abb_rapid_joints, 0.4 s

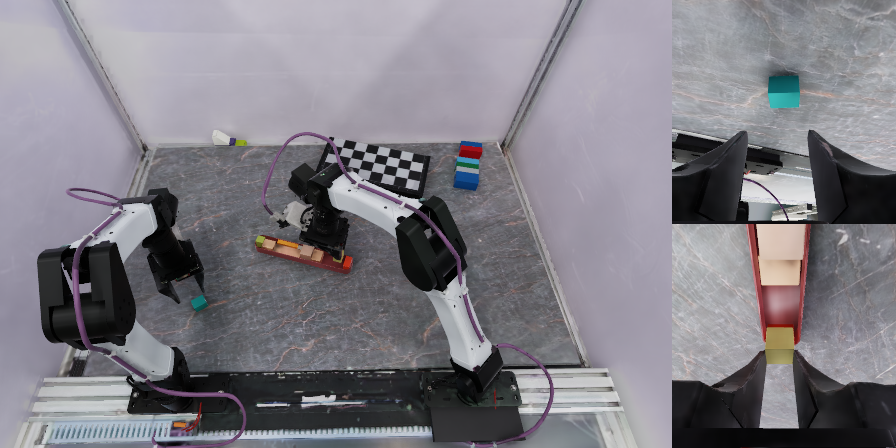R joints 43 127 109 -67 -2 -29, 313 -29 68, 2 8 -100, 95 -32 -1, 23. L joints 6 91 58 -62 1 -23, 212 309 68, -8 -4 -100, 48 -88 0, 49. Camera -189 -17 906, 57 -1 -82, -2 -100 0
T_ROB_R: MoveAbsJ [42.8,127.3,108.5,-67.5,-2.1,-28.7], vmax, fine, tool0;
T_ROB_R: g_MoveTo 23.2;
T_ROB_L: MoveAbsJ [5.7,91.1,58.2,-61.7,1.2,-22.9], vmax, fine, tool0;
T_ROB_L: g_MoveTo 49.4;

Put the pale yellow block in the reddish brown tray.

T_ROB_R: MoveAbsJ [43.2,127.4,109.1,-67.5,-2.1,-28.2], vmax, fine, tool0;
T_ROB_R: g_MoveTo 12.8;
T_ROB_L: MoveAbsJ [5.9,90.0,55.3,-58.5,0.5,-24.6], vmax, fine, tool0;
T_ROB_L: g_MoveTo 49.7;
